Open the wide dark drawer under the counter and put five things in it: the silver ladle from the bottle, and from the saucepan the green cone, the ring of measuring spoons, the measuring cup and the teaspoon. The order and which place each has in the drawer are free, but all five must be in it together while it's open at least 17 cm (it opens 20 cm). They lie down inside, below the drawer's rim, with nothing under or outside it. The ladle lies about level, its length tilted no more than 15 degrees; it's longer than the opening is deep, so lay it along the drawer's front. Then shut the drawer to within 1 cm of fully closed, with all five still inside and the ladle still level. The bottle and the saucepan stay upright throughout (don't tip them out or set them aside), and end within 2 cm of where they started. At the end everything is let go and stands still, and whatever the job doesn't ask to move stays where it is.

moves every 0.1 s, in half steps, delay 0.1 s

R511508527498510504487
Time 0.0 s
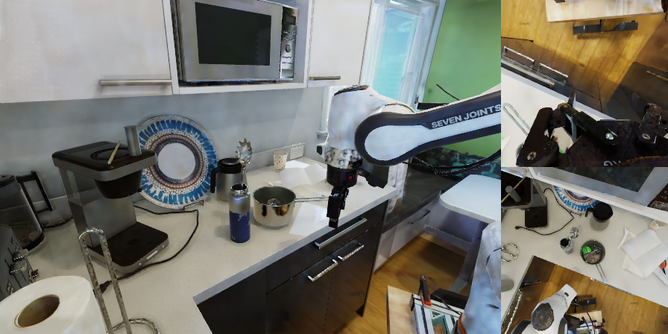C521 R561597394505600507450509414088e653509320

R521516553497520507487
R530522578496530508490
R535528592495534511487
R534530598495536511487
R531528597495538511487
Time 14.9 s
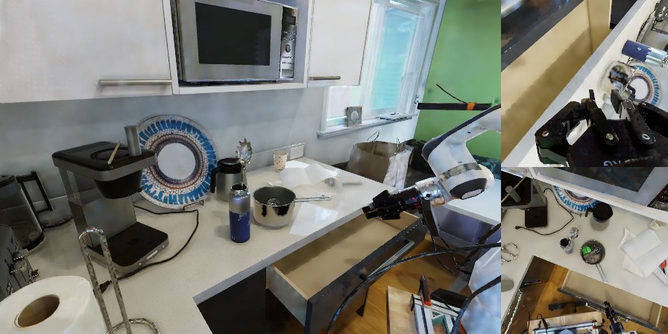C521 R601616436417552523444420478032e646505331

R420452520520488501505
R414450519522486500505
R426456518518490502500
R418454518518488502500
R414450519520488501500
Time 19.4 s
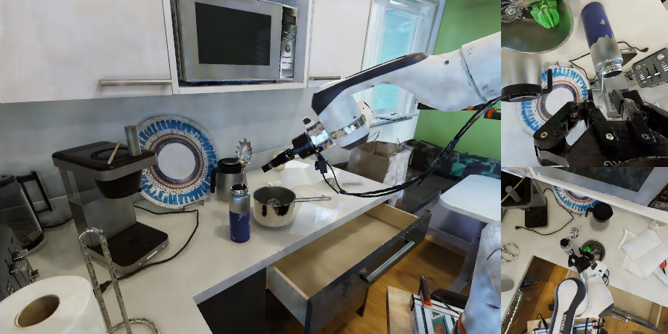C521 R512576439418556511471477407037e628503342

R465498502
R476500504
R488500503
R497498502
R503496501
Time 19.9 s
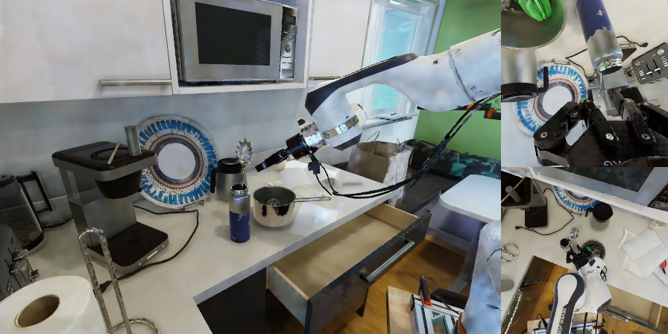C521 R507576440417554511472474408037e625503344

R505496497
R505498497
R507498496
R507498496
R506498494
R504498495
R503498493
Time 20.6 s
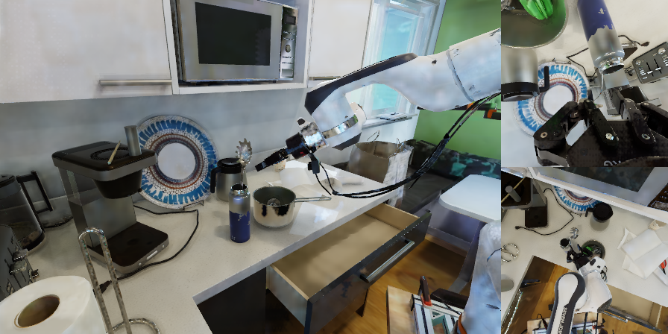C521 R507575440417554511471474408037e625503344

R503498493
R503500493
R504502495
R504504495
R505504497
R503502498
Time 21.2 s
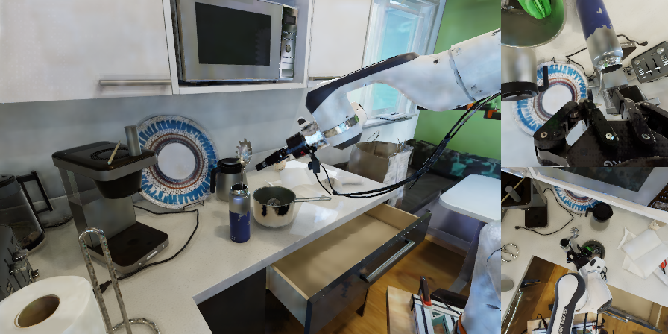C521 R507575440416554510472474408037e625503344

hold
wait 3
R474516501
R447530499
R421542500
R409552508
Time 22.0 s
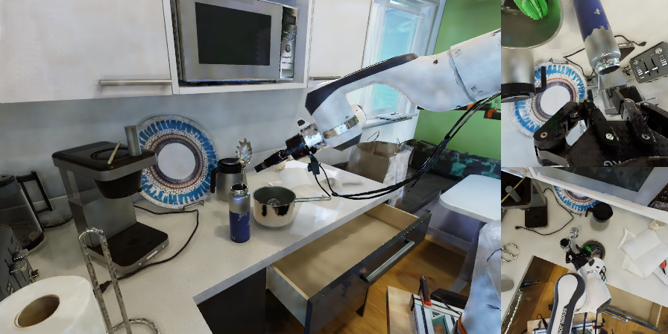C521 R505576438416553509473473407037e624503344

R406552522502504496500
R422544530504506495500
R437532532504506495500
R453520531505506497500
R466510528504506499500
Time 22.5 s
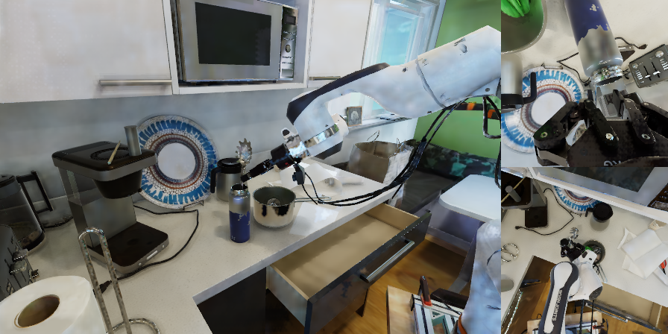C521 R494584437416554507474473407037e615504348

R473504525504506499500
R478502522504506499500
R480502520503506498500
R482504519503506498500
R482504519503506498500
